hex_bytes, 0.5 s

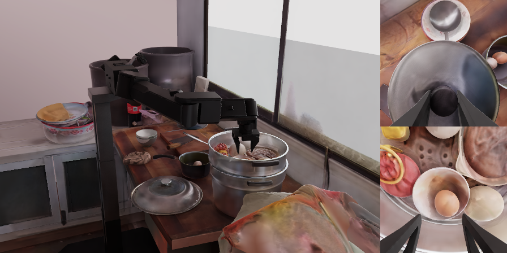R 230 608 1378, 3 99 12, 99 -4 10, 55. L 12 685 2011, 52 85 -11, -22 1 -97, 34. Camera 923, 0 34 94, 100 0 0

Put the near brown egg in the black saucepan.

7C483987D8907123C374E800800800800800800B36
